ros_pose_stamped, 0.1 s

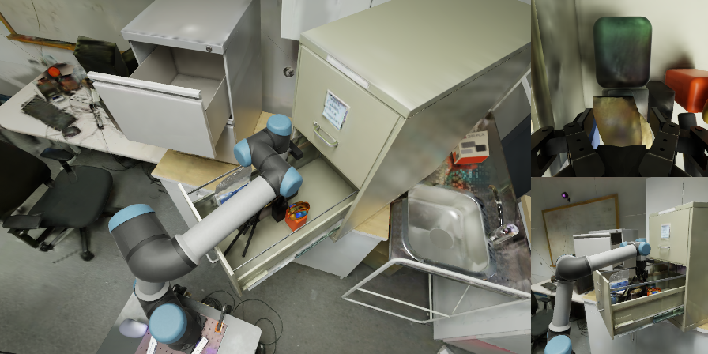R 570 -190 296, -5 0 -100, -59 -81 3, 63. Camera 20 -354 1150, 53 20 -82, 35 -94 0
pose: {position: {x: 0.5705, y: -0.1899, z: 0.2955}, orientation: {x: 0.950, y: -0.311, z: -0.025, w: 0.010}}
gripper: {position: 0.0629}

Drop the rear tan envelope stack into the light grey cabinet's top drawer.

pose: {position: {x: 0.5710, y: -0.1877, z: 0.2912}, orientation: {x: 0.950, y: -0.310, z: -0.021, w: 0.011}}
gripper: {position: 0.0628}
